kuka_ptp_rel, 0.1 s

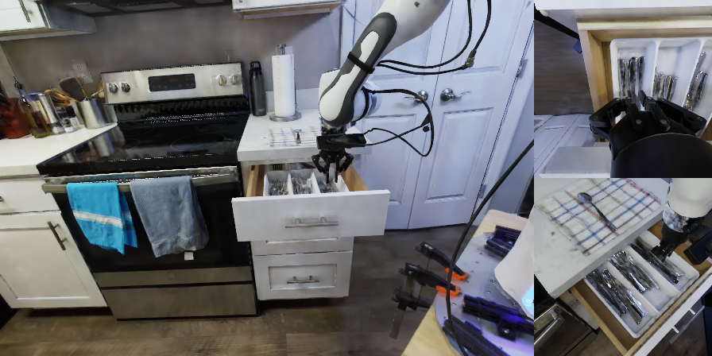R joints -9 19 2 -131 -1 150 40, 525 -61 -87, -1 0 -100, 71 70 -1, 23. Camera 63 605 318, 69 -57 -44, -66 -75 -7

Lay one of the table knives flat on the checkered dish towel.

PTP_REL {A1 -0.01, A2 0.11, A3 -0.01, A4 0.02, A5 -0.01, A6 0.09, A7 -0.01}
GRIP(23.1)
